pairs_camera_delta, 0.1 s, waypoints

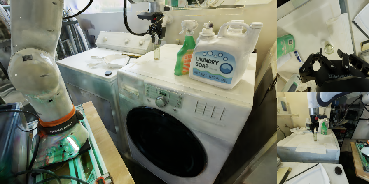R 118 -323 875, 6 84 54, -50 -45 74, 68. Camera 429, -7 -83 -56

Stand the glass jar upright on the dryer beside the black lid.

position x=+3 y=+25 z=+18 rotation rx=+0.8 ry=+1.1 rz=-0.5 grip=-1
